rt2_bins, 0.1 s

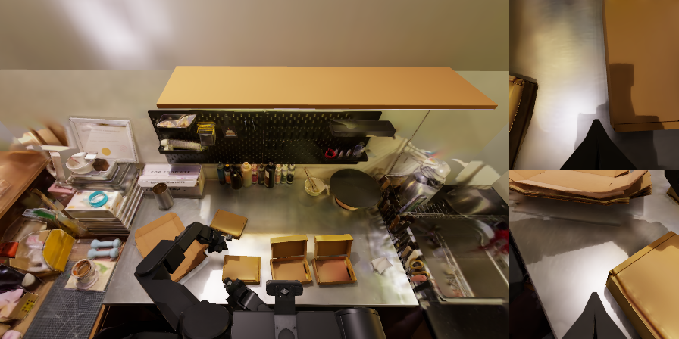R 246 210 67, 49 68 -54, 81 -59 -1, 0. L 427 224 72, -5 -54 -84, -100 8 0, 0. Camera -92 77 1235, 68 0 -73, 0 -100 0

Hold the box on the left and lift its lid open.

0 128 128 128 128 128 128 255 128 128 128 128 128 128 255
